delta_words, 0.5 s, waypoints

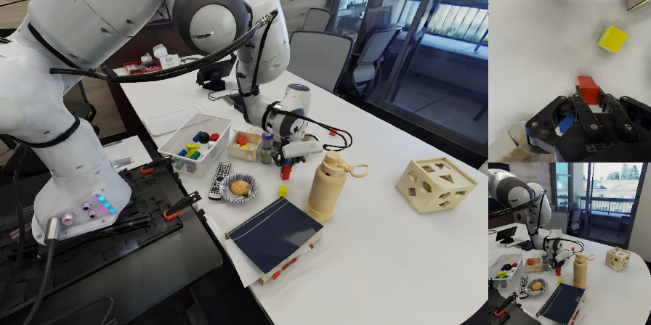R 165 636 684, 0 100 0, -98 0 -22, 29. Camera 684, 0 66 75, 100 0 0

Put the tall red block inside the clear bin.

R left 28 up 74 near 13 cw 3 close 29
